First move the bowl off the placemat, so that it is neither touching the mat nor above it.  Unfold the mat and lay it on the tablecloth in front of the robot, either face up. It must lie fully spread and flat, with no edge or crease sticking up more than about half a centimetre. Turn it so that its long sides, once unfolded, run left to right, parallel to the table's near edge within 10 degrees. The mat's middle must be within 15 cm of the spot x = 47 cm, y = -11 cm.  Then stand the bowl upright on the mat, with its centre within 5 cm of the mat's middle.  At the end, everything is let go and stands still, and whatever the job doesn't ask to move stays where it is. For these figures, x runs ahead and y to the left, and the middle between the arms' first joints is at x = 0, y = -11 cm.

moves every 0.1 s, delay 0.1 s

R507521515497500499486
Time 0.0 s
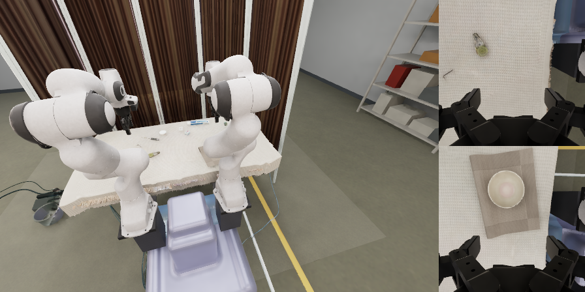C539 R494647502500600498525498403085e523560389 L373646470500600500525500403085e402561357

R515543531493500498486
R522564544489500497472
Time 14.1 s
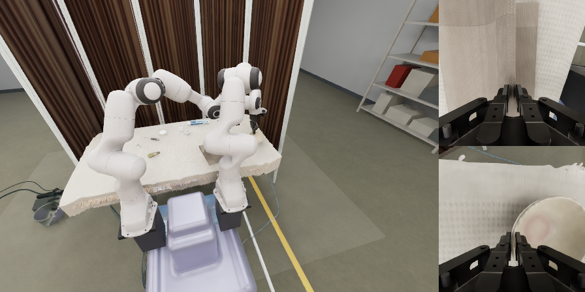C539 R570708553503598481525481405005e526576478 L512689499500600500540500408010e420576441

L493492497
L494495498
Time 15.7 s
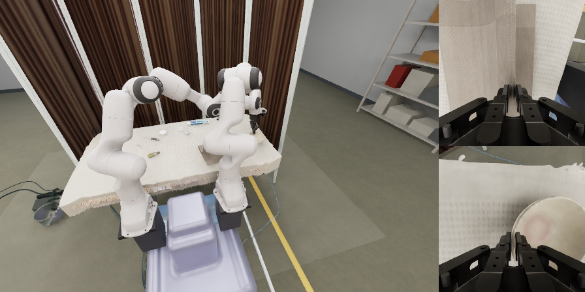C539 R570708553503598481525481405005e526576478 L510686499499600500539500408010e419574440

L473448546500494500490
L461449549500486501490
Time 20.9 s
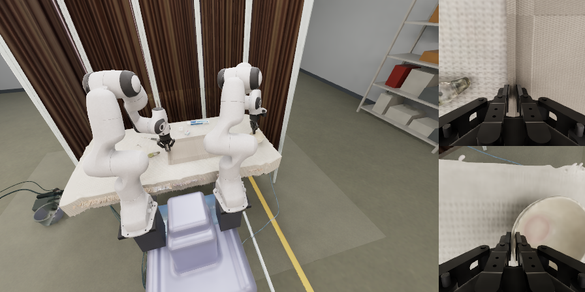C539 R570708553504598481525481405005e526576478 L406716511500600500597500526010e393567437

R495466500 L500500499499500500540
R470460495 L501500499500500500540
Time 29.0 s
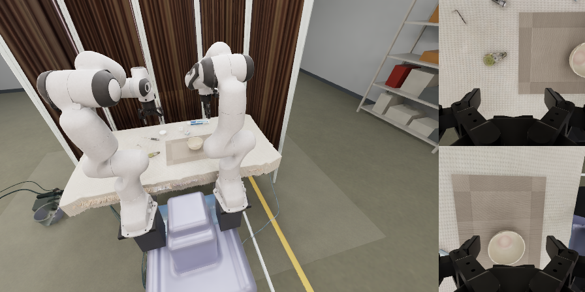C539 R480661534504598481525481405085e509554438 L397652503500600500597500526085e397553388

hold
hold
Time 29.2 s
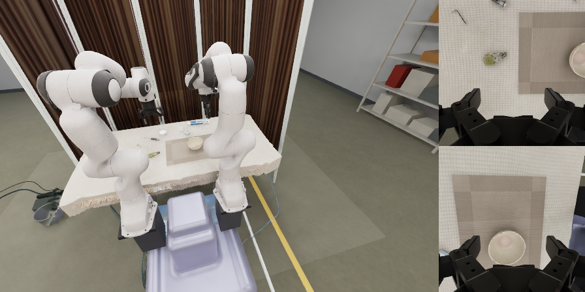C539 R480660534504598482525481405085e509554438 L397652503500600500597500526085e397553388

hold
hold
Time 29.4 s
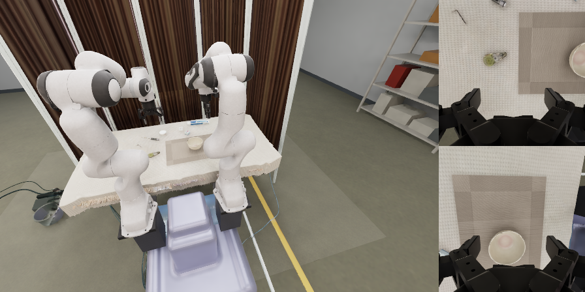C539 R480660534504598482525481405085e509554438 L397652503500600500597500526085e397553388

hold
hold
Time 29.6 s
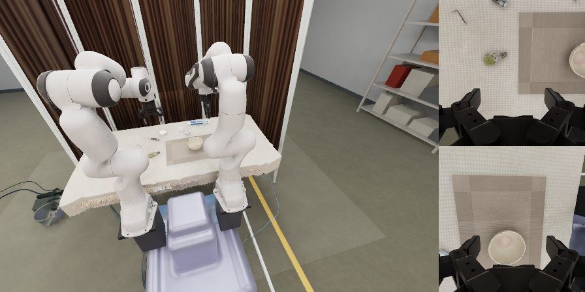C539 R480660534504598482525481405085e509554438 L397652503500600500597500526085e397553388

hold
hold
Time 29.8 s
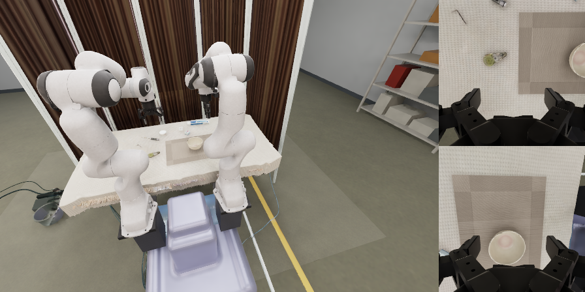C539 R480660534504598482525481405085e509554438 L397652503500600500597500526085e397553388

hold
hold
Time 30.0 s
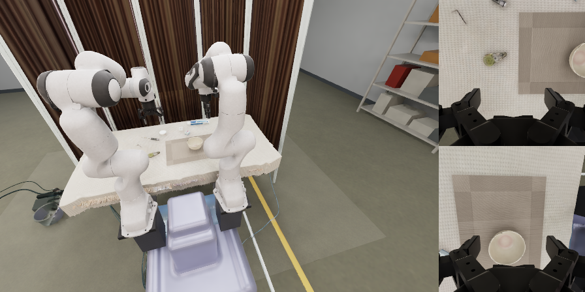C539 R480660534504598482525481405085e509554438 L397652503500600500597500526085e397553388

hold
hold
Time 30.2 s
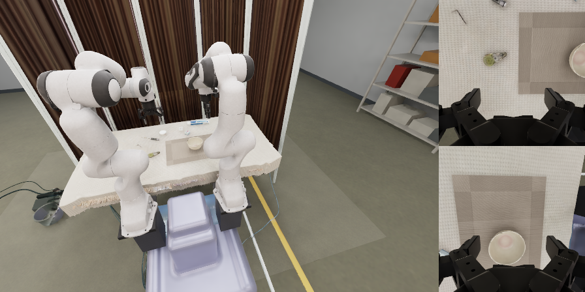C539 R480660534504598482525481405085e509554438 L397652503500600500597500526085e397553388

hold
hold
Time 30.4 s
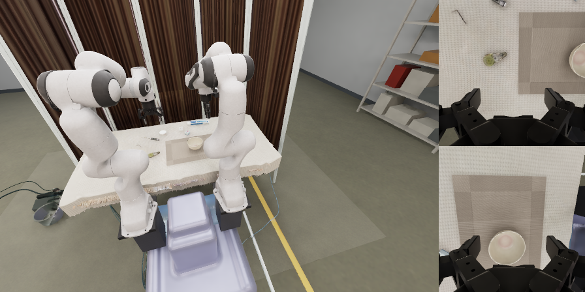C539 R480660534504598482525481405085e509554438 L397652503500600500597500526085e397553388

done
